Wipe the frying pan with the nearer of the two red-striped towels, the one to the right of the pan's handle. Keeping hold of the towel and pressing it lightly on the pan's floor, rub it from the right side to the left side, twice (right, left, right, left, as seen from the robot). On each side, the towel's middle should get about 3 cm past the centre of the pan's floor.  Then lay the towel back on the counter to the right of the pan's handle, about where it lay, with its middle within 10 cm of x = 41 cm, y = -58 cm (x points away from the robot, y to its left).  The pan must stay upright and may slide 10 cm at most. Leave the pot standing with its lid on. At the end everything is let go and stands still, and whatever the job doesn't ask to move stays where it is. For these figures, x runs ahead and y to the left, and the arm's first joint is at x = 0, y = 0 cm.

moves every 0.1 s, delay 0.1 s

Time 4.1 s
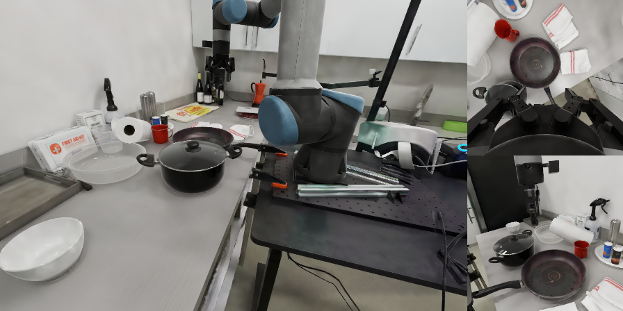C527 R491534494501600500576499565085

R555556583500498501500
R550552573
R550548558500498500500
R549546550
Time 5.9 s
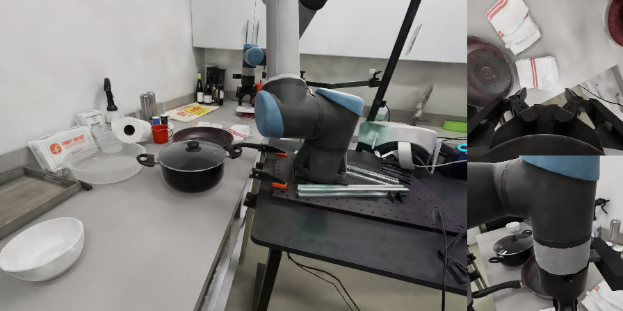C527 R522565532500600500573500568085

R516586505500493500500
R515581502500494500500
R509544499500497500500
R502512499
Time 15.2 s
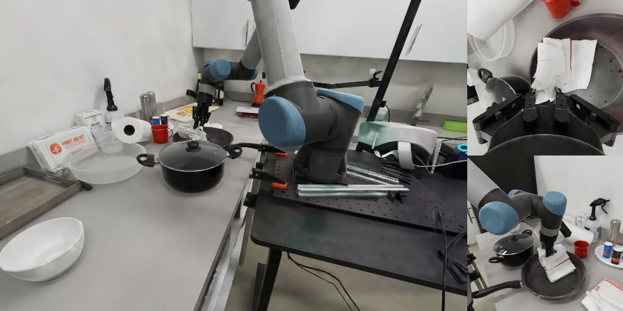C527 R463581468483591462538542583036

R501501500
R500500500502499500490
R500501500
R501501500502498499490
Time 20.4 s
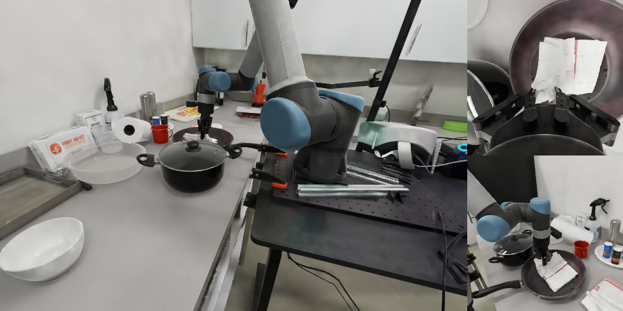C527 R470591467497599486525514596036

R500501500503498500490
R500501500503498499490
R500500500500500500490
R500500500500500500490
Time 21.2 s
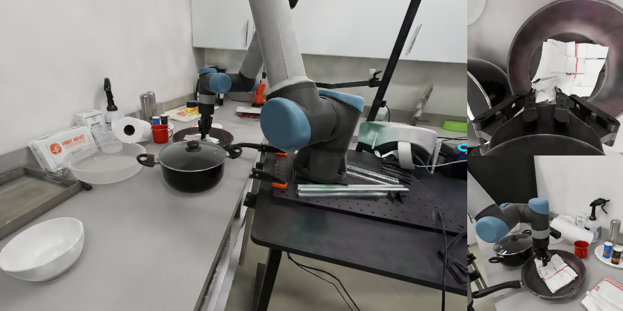C527 R470592468496599489523512597036

hold
R502499503500499499490
R504498506500498499490
R506497510500497499490
R506498512500497500490
R506498513500497500490
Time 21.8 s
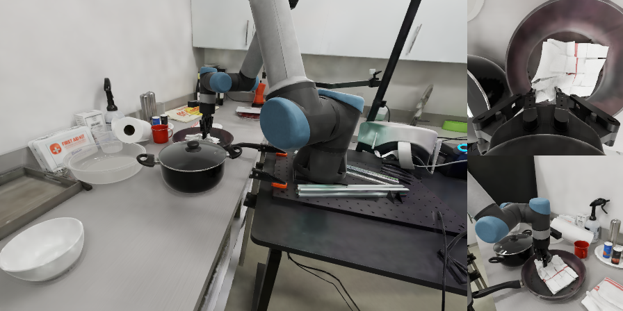C527 R472591470498599488521512597036

R504499511
R503498510500498500490
R503498509500498500490
R503498510500497500490
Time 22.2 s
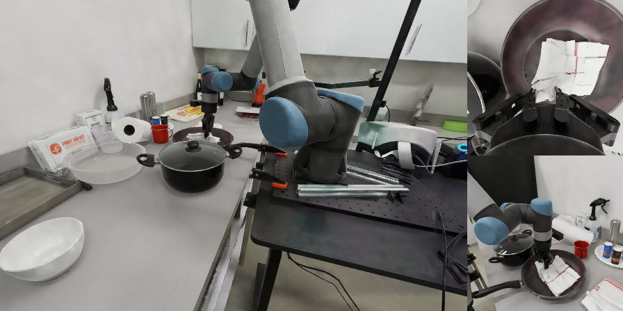C527 R474591473498599488518513598036

R503498509
R502498508
R502498507500499500490
R501498507
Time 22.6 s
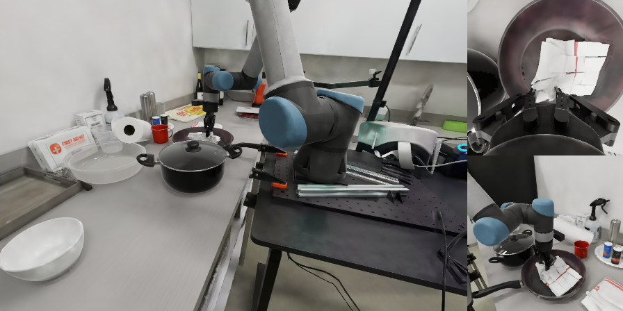C527 R475591475498599487516513598036

R501499506
R500500505
R501500505
R501500506500499500490
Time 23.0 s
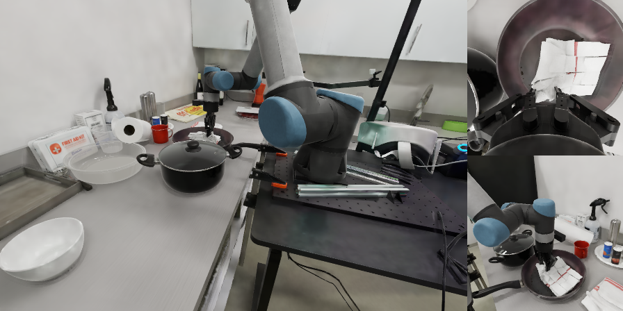C527 R475591476498599487515513598036

R501499506
R500500506
R500500506
R501500506
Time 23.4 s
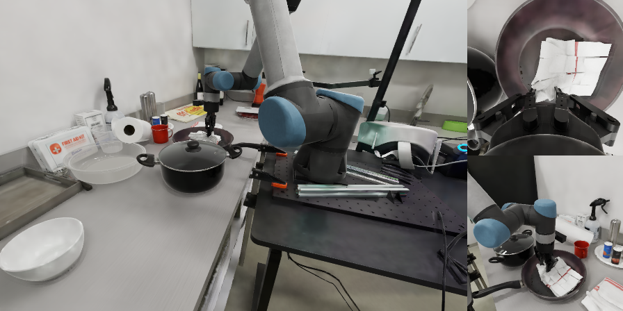C527 R476591477498599486515514598036

R501498506
R501498505
R501498505
R501499505500499500471
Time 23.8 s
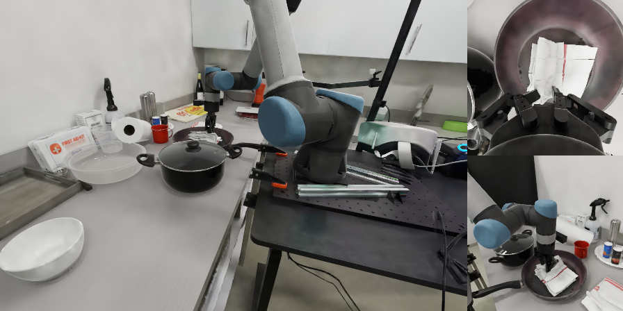C527 R476591478498599486515514598020

R501499505500499500480
R500498505500500500482
R500498505500500500482
R500499505500500500482
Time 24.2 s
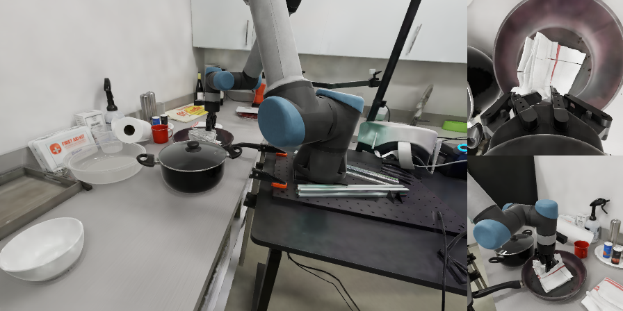C527 R477591479498599486514514598018

R500500504
R499500503
R499500503
R499500503
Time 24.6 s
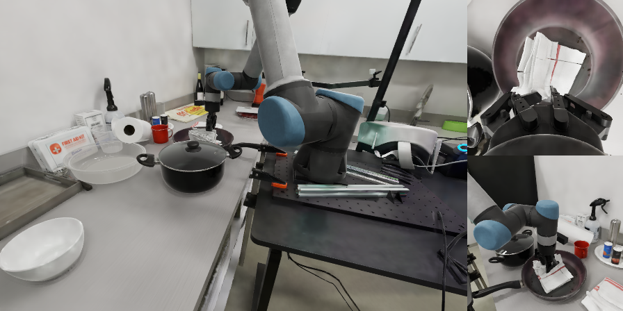C527 R477592480499599485514515598018

R499500502
R499500502
R499500502
R500500500
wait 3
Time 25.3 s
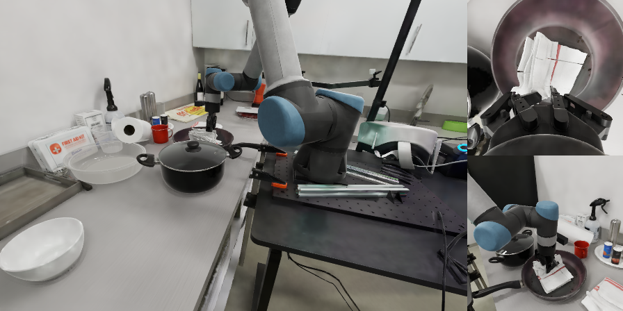C527 R477592479498599485514515598018

hold
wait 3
R500485501501501500514
R500472501502502500500
R494463494508504499540
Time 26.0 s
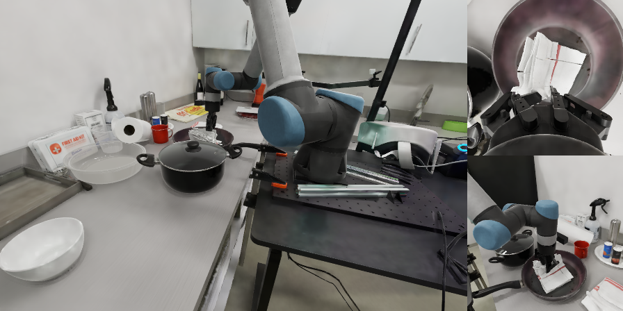C527 R477588480498599487515513598025

R489465486513506498540
R487477483513506497540
R490488486509505498540
R493498488505504499533
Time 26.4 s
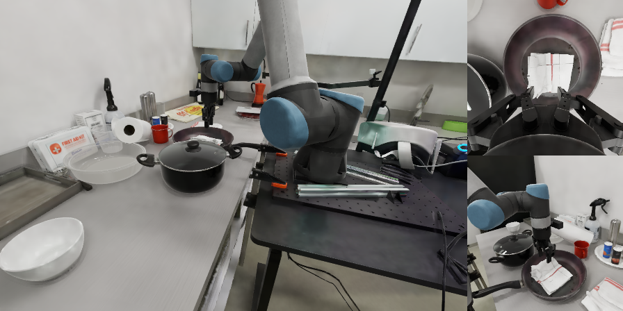C527 R473579476500600501522499598064

R494498488505503499521
R494498490504503499509
R494498491504502499500
R495498491503502499500
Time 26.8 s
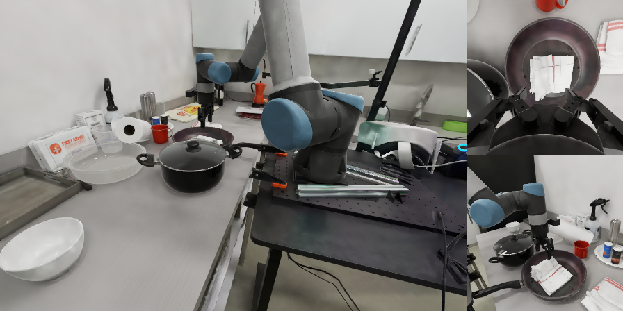C527 R471578473501600506526494596085

R497499493
R498500494502502499500
R497501494503502499500
R497502493504503499500
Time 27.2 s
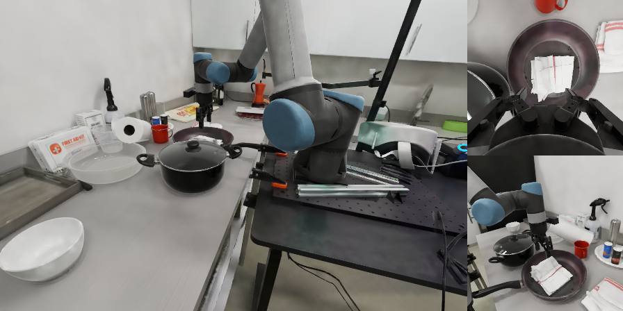C527 R470578471503600509528490595085

R496501494504502499500
R497502494503502499500
R497502494502501498500
R498503494502501498500
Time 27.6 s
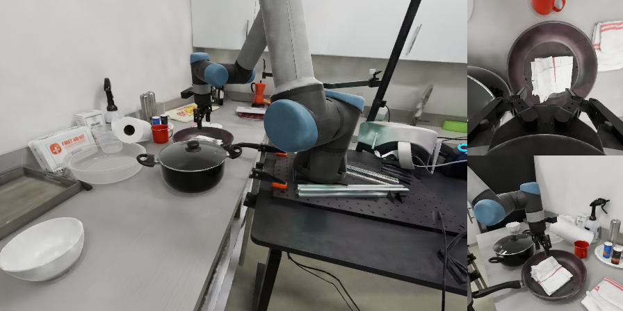C527 R469578470504599514531485594085

R499503495
R499503495502501499500
R499503495
R498503495501502499500
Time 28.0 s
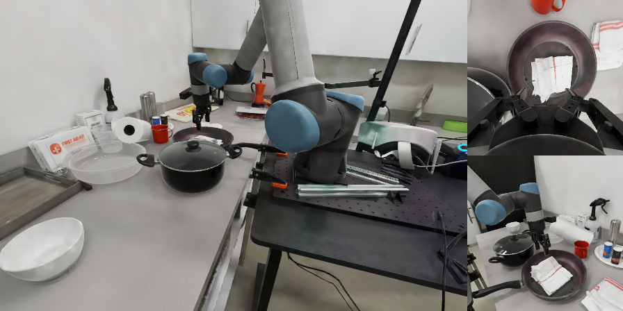C527 R469578469506598517532482593085

R498504495
R498504495501501499500
R499503497
R500503497502501499500
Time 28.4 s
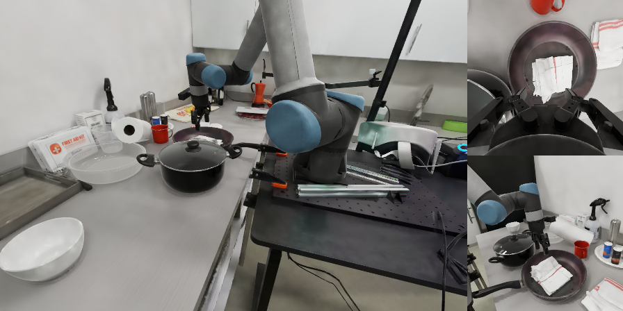C527 R468578468506598518533481592085

R500504497503502498500
R500505496504503498500
R499505496504503498500
R500505496504503498500
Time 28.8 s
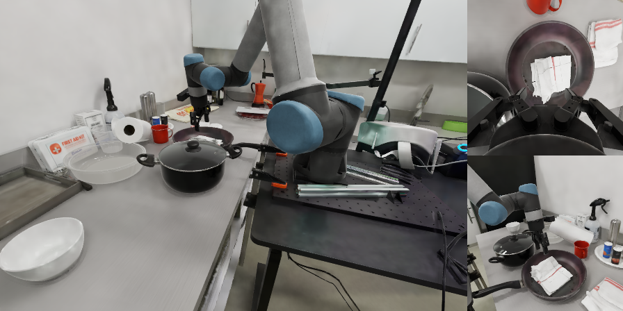C527 R468578468508597522536476590085

R499505496504502498500
R500505496
R500504497
R501504497
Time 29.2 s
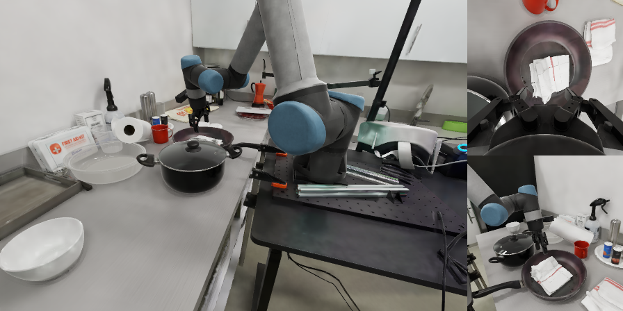C527 R468579467510596526538472588085

R501503497
R500503498
hold
hold
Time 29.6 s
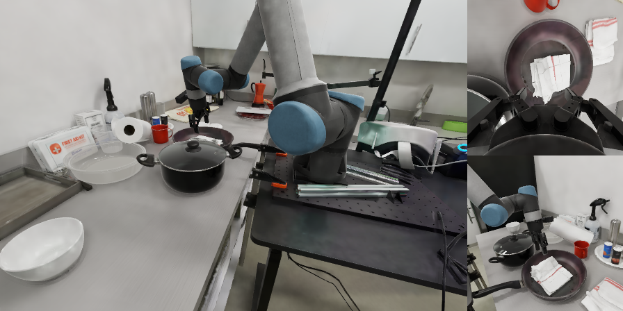C527 R468580467511596525537472589085

hold
hold
R502520503496497501500
R505558506489491503500
R508574506486489505500
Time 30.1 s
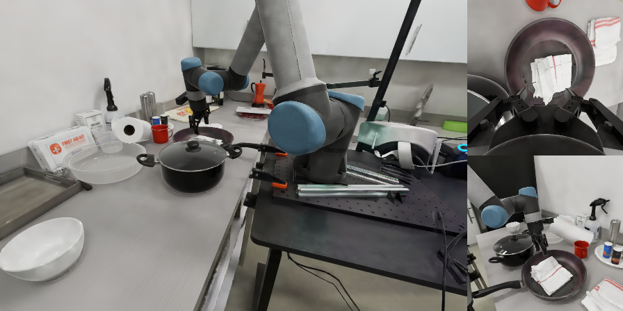C527 R468587467508597521534477591085

R506550504490493504500
R503515502497498502500
hold
hold
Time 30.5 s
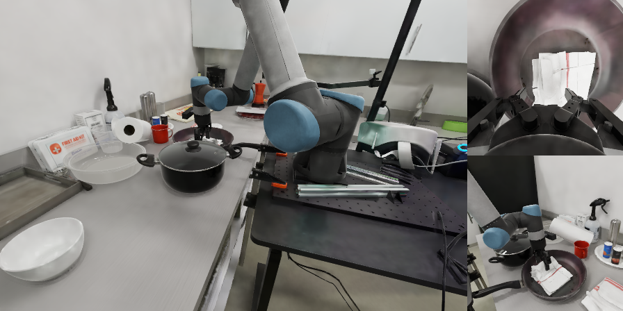C527 R470600468504599513529486595085

hold
R500501501
R500502501
R500502502
R500502502
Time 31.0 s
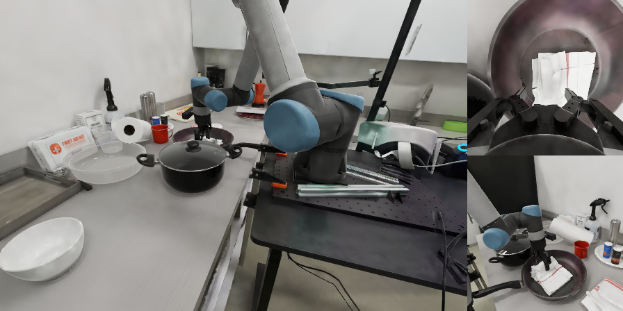C527 R470600468504599513529486595085

R500503502
R501503502
R501503502
R500502502
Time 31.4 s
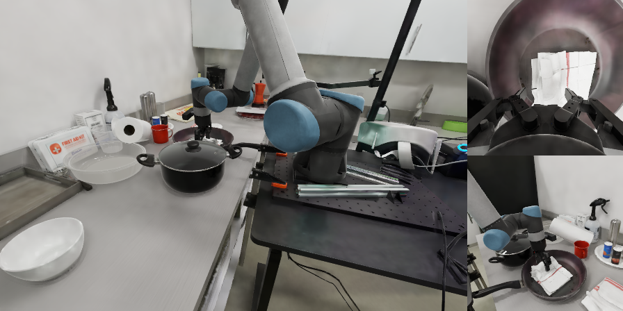C527 R470601468504599513529486595085

R500503501
R500503501
R500503501
R500503501
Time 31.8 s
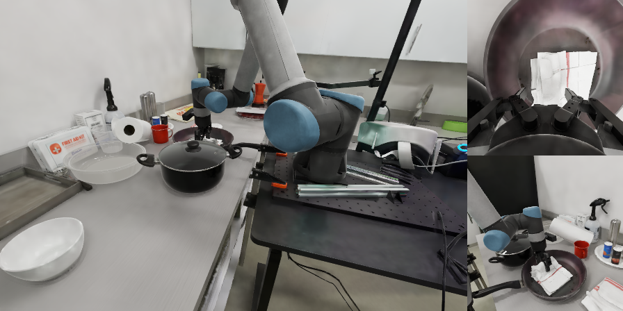C527 R470602468504599513529486595085

R500503501
R500503502
R500503502
R500503502
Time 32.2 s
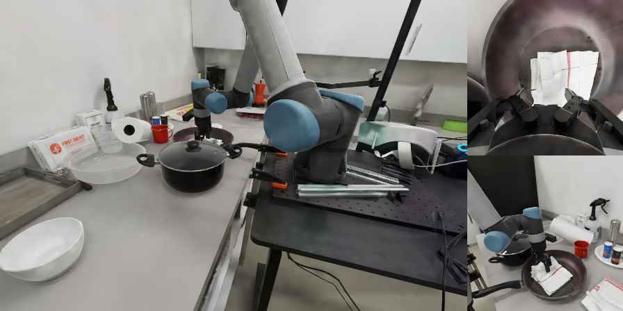C527 R470603469504599513529486595085

R501503501
R500503502
R500504502
R500504502
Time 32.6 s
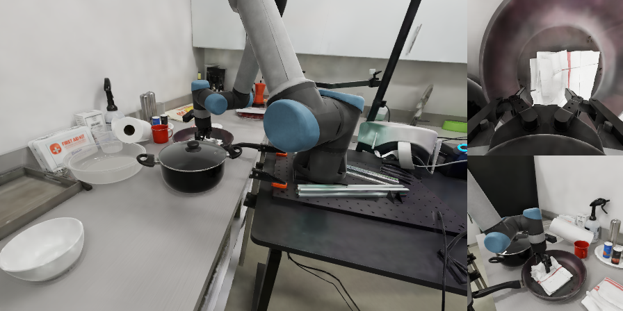C527 R470603469504599513529486595085

R501503501
R501502501
R501502501
R501503501
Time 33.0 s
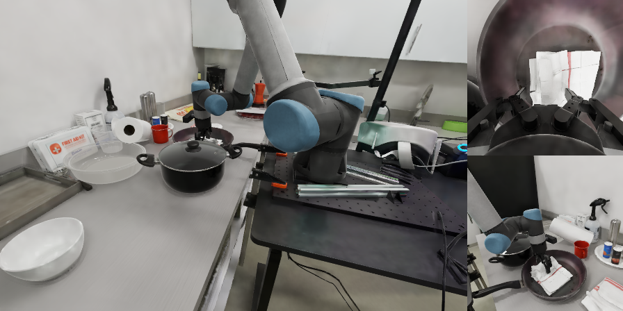C527 R470604469504599514529486595085

R501504501
R500504501
R500504501
R500503502
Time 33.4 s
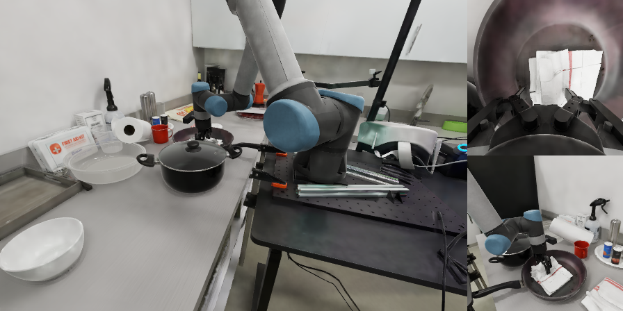C527 R470605469504599513529486595085

R500503501
R500503502
R500503501
R500503501
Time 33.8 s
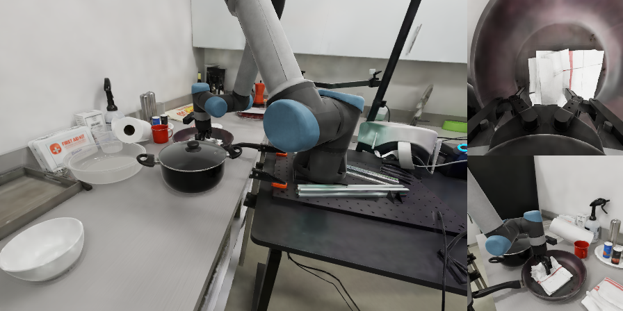C527 R470606469504599513529486595085

R500503501
R501503501
R500502501
R500502501
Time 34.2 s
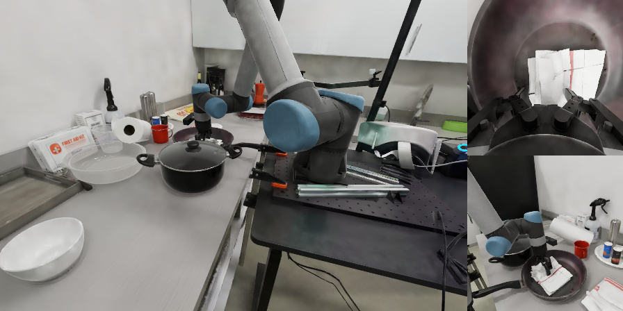C527 R470607469504599514529486595085

R500503501
R501504501
R500503501
hold
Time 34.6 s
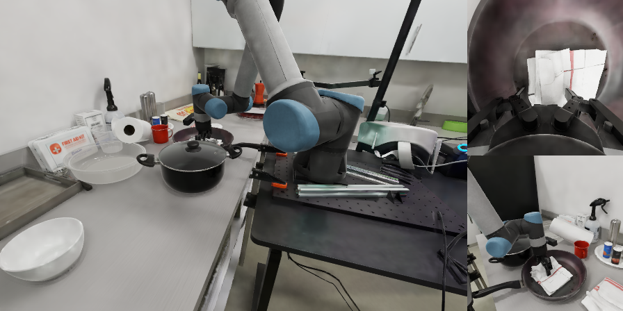C527 R470608469504599514529486595085

hold
hold
hold
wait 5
R500498500500500500460
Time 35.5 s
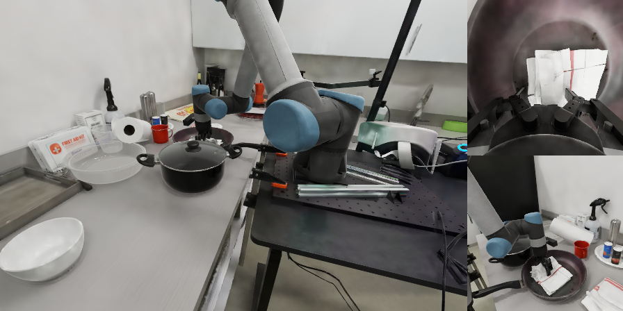C527 R470608470504599514529486595085

R500496500500500500460
R500496500500500500460
R501497500500500500460
R501499499499500499460
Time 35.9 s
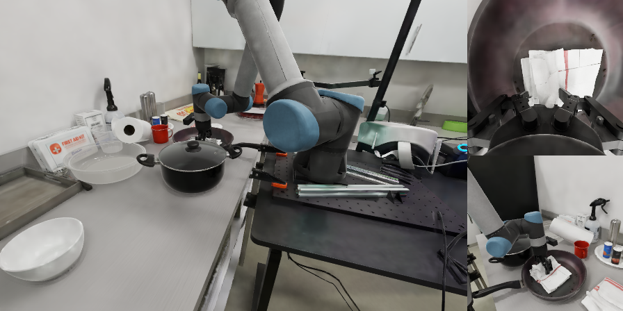C527 R470607470504599514529486595053

R501499499499500499460
R501500499499500500460
R501500499500500500460
hold
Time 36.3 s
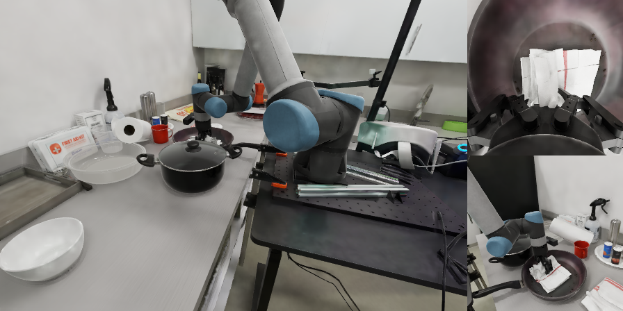C527 R470607470504599513529487595053

R501500498
R501500498
R501500498
R501500498
R501500498
R501500498
R501500498
R501500498
R501500498
R501500498
R501500498
R501500498
R501500498
R501500498
R501500498
R501500498
R501500498
R501500498
R501500498
R501500498
R501500498
R501500498
R501500498
R501500498
R501500498
R501500498
R501500498
R501500498
R501500498
R501500498
R501500498
R501500498
R501500498
R501500498
R501500498
R501500498
R501500498
R501500498
R501500498
R501500498
R501500498
R501500498
R501500498
R501500498
R501500498
R501500498
R501500498
R501500498
R501500498
R501500498
R501500498
R501500498
R501500498
R501500498
R501500498
R501500498
R501500498
R501500498
R501500498
R501498500496499501490
R501496502492499502490
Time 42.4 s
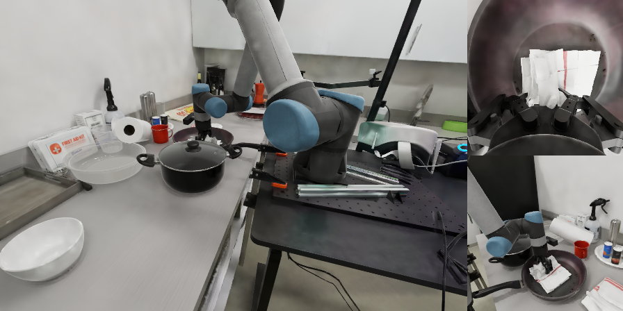C527 R470607470504599513529487595053

R501496506490498502490
R501497508492499502490
R501497510493499502490
R502497509494499502490
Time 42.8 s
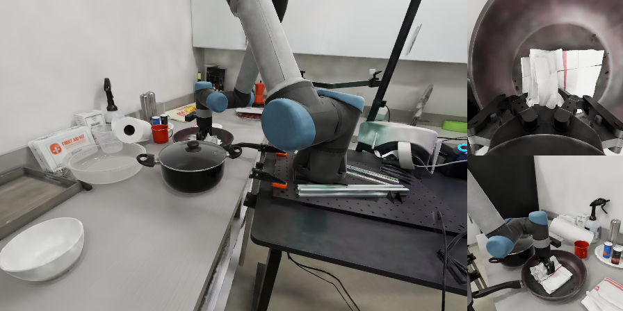C527 R470606472500600501527499596053

R502497510495499501490
R502497509496499501490
R502497508497499500490
R502498507497499500490
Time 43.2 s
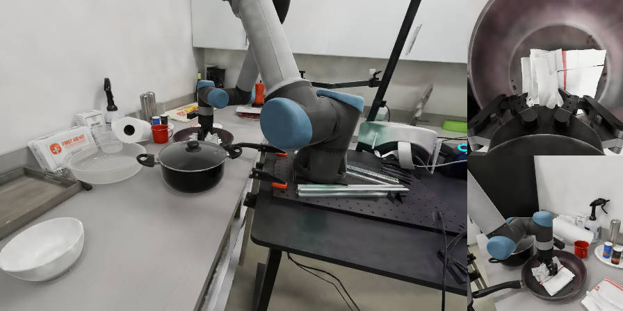C527 R470605475499600495526505596053

R502498506498499500490
R502499506497499501490
R502499505
R501499505
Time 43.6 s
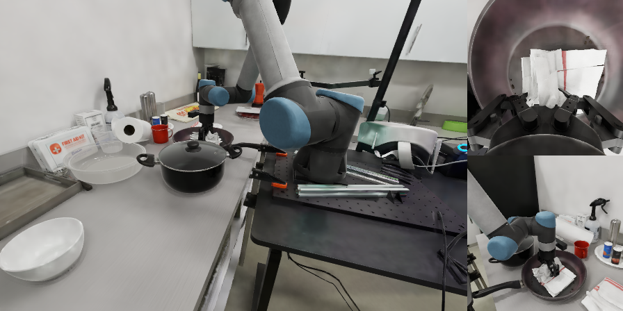C527 R471605477498600492524508597053

R501499504499500500490
R501500504498500500490
R502500504
R502500503498500500490
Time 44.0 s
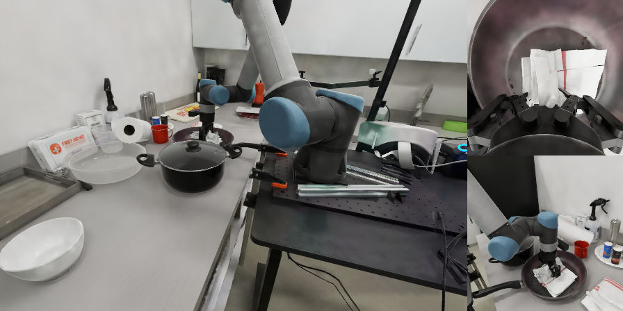C527 R471604478498600490524510596053

R502500503
R501500503498500500490
R501500503
R501500503498499500490
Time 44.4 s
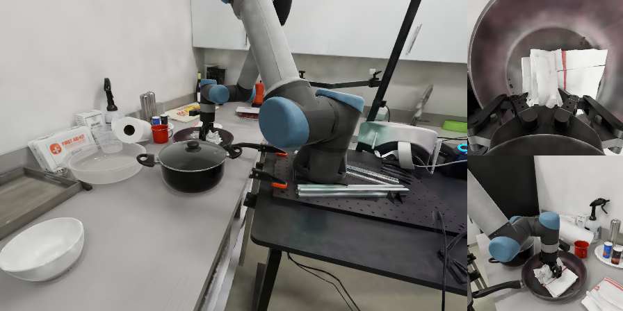C527 R471604479498599489524512596053

R502500503
R502500503498499501490
R502500503
R501500503
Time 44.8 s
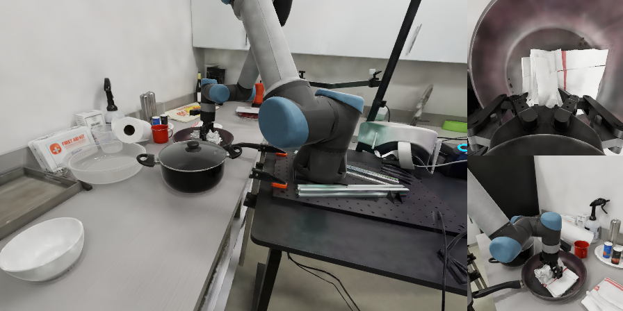C527 R471604480496599487523514596053

R502500503
R502500502
R502500501
hold
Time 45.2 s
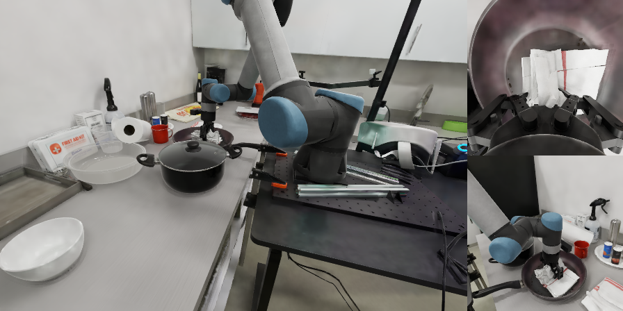C527 R471604481496599486523514596053

hold
hold
R500500500
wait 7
R501500503
R502500506
R502500507
R502500506
R502500503
R502500502
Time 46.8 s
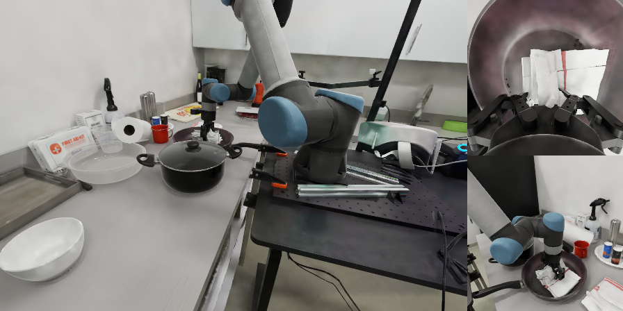C527 R471604483496599486523514596053

R500500495
R499501489
R497501484
R497500483
